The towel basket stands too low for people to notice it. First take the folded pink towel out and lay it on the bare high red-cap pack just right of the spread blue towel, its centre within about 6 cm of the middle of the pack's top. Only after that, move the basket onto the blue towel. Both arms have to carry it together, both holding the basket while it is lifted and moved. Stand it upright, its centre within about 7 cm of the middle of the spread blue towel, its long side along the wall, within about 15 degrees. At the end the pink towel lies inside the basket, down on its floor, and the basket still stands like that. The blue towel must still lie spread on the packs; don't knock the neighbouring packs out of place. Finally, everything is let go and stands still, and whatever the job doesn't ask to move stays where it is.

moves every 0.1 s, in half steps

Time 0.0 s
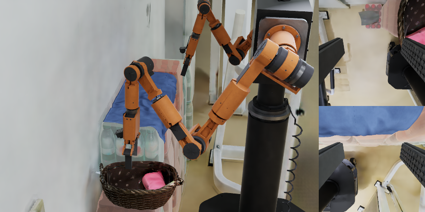C528 R529750794475597503517501599073e594731805 L476744598497600499516501599073e528719585

L501506508502504500500
R504502501 L500512512504510499500
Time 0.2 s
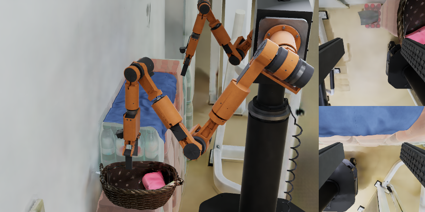C528 R529750794475597503517501599073e594731805 L477745599498600500518500598073e529719585

R504502501 L505528530508522497500
L510540545511530494500
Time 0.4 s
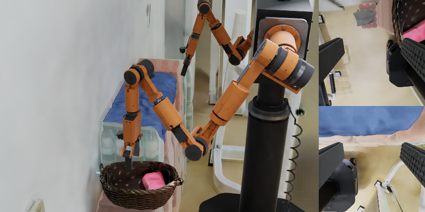C528 R529750794475597503517501599073e594731805 L477749603499600504528496596073e530720585

L515554562517540491500
L517566576521548490500
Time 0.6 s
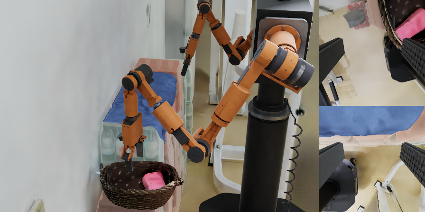C528 R529750794475597503517501599073e594731805 L479755611504599511543488589073e532722585

L518572580523550490500
L518572580523550490500
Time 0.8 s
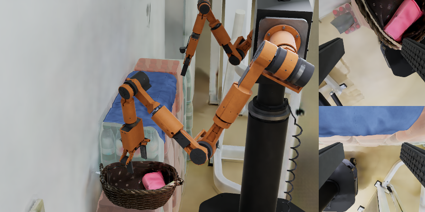C528 R529750794475597503517501599073e594731805 L481763620511598518559479578073e534723585

L518570580523552490495
L518570580523552490495
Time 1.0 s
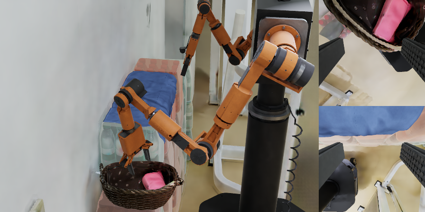C528 R529750794475597503517501599073e594731805 L484771629519595524572470562071e534724585

L517570578523550490494
L519570578521550490500
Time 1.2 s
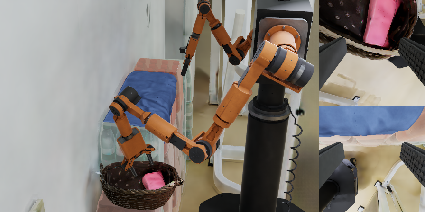C528 R529750794475597503517501599073e594731805 L487778637528592528581462544068e533723587

L513558567517542491500
L509546555515534493500
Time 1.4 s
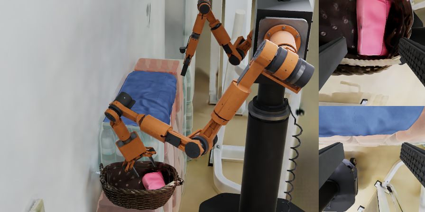C528 R529750794475597503517501599073e594731805 L488784645535589529586457528068e530720590

L504530536510522496500
L501518520504512497500
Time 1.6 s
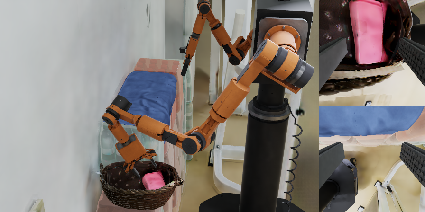C528 R529750794475597503517501599073e594731805 L489787648539587529586454521068e528719592

L497508507
L496500501
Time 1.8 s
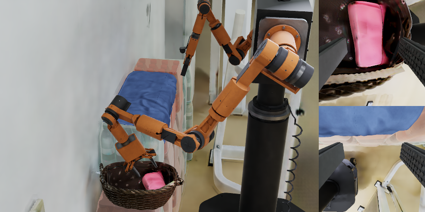C528 R529750794475597503517501599073e594731805 L490788649540587529587454519068e527718593

L495500497
L495500497
L495500497
L495502497
hold
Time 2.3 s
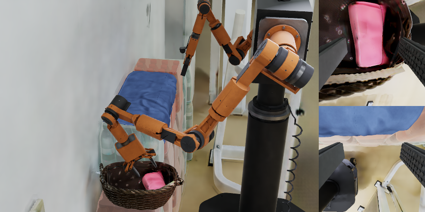C528 R529750794475597503517501599073e594731805 L489788649540587529587454519068e527718593

hold
hold
L500516500
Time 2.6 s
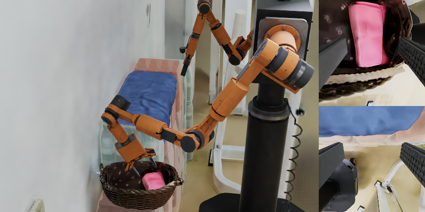C528 R529750794475597503517501599073e594731805 L489788649539587529587454519068e527718593

L500532502500498502500
L501550504
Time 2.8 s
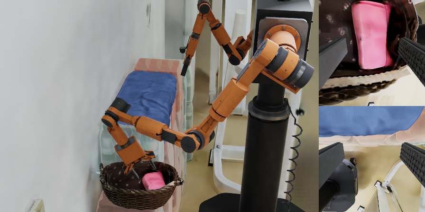C528 R529750794475597503517501599073e594731805 L488792649538588530587455520068e528719593

L503564506501498504500
L505554507
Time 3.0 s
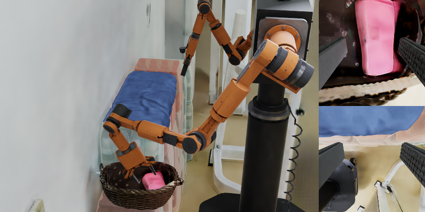C528 R529750794475597503517501599073e594731805 L489798650537588530588456521068e529720594

L509542507
L510534509
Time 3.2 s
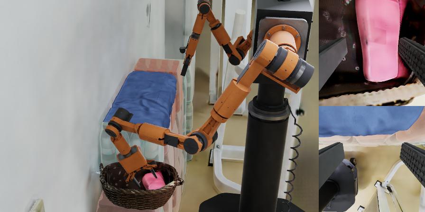C528 R529750794475597503517501599073e594731805 L490802651536588530588457521068e530720594

L512528508
L507516505500498500460
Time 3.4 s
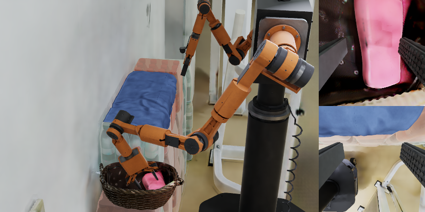C528 R529750794475597503517501599073e594731805 L491805652536588530588457521063e531721595

L502504502500498500460
L500500500500500500460
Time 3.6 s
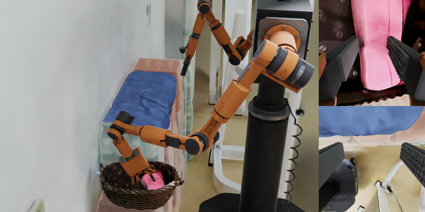C528 R529750794475597503517501599073e594731805 L491805652536588530588456521035e531721595

L500500500500500500461
L500500500500500500469
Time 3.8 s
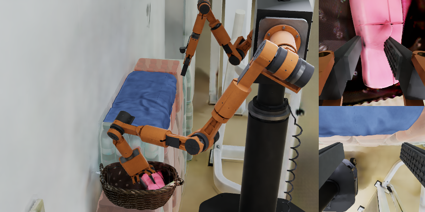C528 R529750794475597503517501599073e594731805 L491805652536588530588457521032e531721595

L500502500500500500469
L500500500500500500469
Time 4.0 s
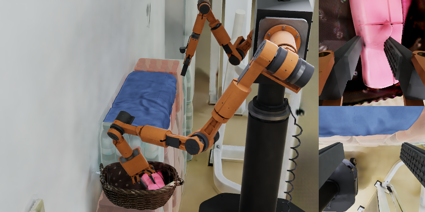C528 R529750794475597503517501599073e594731805 L491805652536588530588457521032e531721595

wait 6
L500498500
L500496500
L500494500
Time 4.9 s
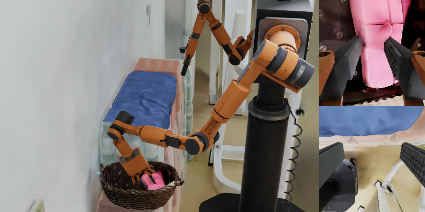C528 R529750794475597503517501599073e594731805 L491805652536588530588457521031e531721595

L494478501
L490464500
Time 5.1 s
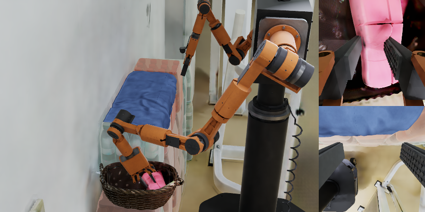C528 R529750794475597503517501599073e594731805 L491803652537588530587456521031e531721595

L488436500
L484410503
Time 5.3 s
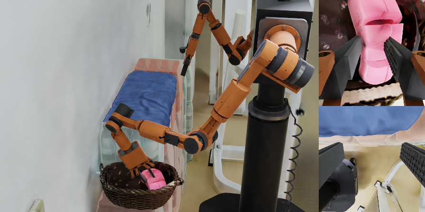C528 R529750794475597503517501599073e594731805 L490795652537588530587456521031e529720595

L484390503
L486380502
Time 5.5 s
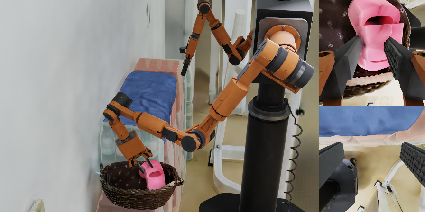C528 R529750794475597503517501599073e594731805 L488783652537588530587456521031e527718595

L485376505500498500490
L485376507
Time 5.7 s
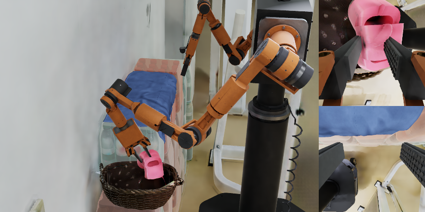C528 R529750794475597503517501599073e594731805 L486770652537588530587456523031e524715596

L486376515500486502490
L488376524500474502490
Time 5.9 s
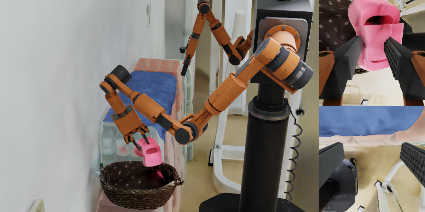C528 R529750794475597503517501599073e594731805 L485757654534588532585456529031e522712598

L491392542502462500490
L492402560502452500490
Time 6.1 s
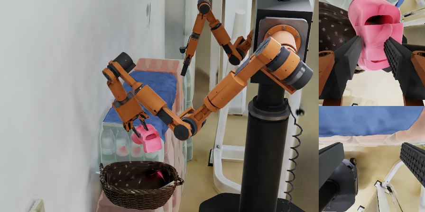C528 R529750794475597503517501599073e594731805 L484746659529588538579456542031e522711603

L495436590500442502490
L495468612500436502490e532518557
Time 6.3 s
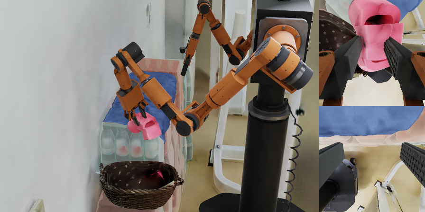C528 R529750794475597503517501599073e594731805 L482739669518588543567457560031e525712610

L499492624500436500490e537522551
L501500624500438502490
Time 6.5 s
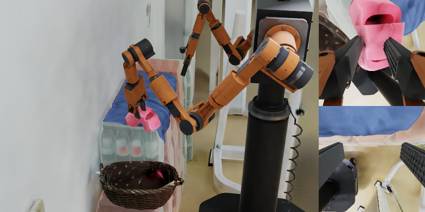C528 R529750794475597503517501599073e594731805 L482739681508589545550457575031e529714616

L499504626500438502490
L499504626500438500490e544508566
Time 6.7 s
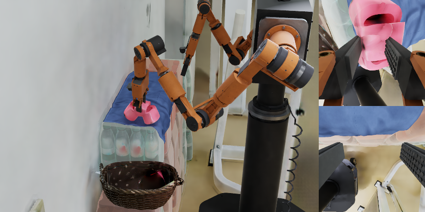C528 R529750794475597503517501599073e594731805 L482739695496589546530457585030e535715624

L501504624500440502490e531498554
L499504616500442502490
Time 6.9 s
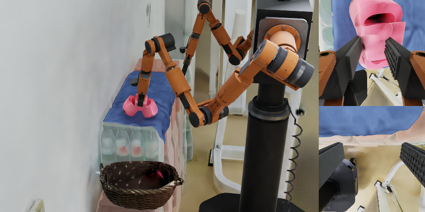C528 R529750794475597503517501599073e594731805 L482740707486589544509457590030e537715629

L501504599500452502490
L498506584500462502490e465464510
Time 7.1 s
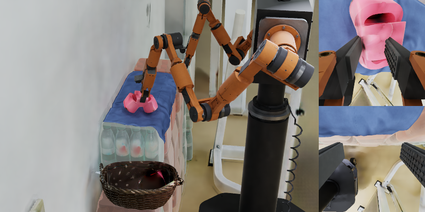C528 R529750794475597503517501599073e594731805 L482741718479589541493457590030e536712632

L496516560500478502490e465470500
L494526537498492502490
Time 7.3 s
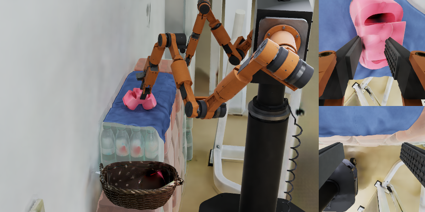C528 R529750794475597503517501599073e594731805 L482742724476588540488457589030e533709633

L497526519
L501524506e478494479
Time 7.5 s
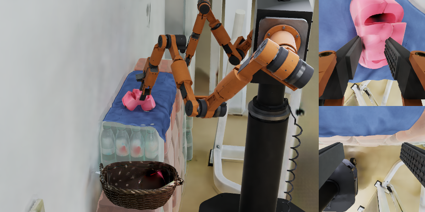C528 R529750794475597503517501599073e594731805 L482744726475588540487456589030e532709633

L500514500500500500523e476494476
L497504494498502500523
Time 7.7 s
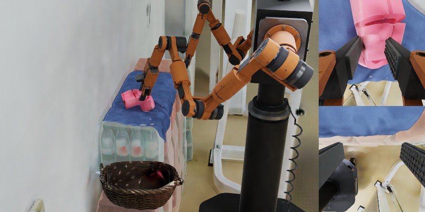C528 R529750794475597503517501599073e594731805 L481745726474588540487456589037e530708631

L499504496498500500521
L500500500500500500507
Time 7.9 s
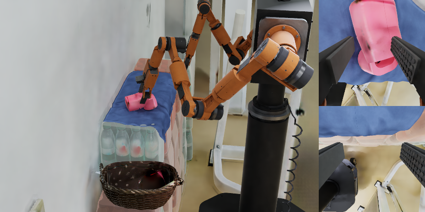C528 R529750794475597503517501599073e594731805 L481746725475589539487457589050e530708630

hold
hold
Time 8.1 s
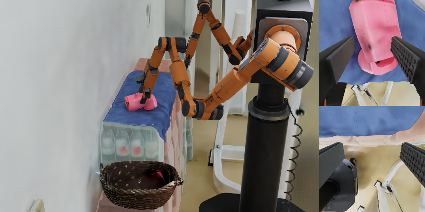C528 R529750794475597503517501599073e594731805 L481746725475589539487457589051e530708630

hold
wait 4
R495490493502498500500 L503486493
